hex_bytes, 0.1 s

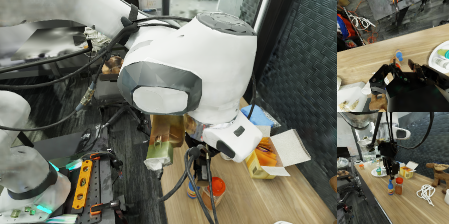R 72 410 217, 1 100 -1, 6 1 100, 44. Camera 549, 0 69 72, 100 0 0

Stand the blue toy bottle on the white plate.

8027FF83F80080080075A
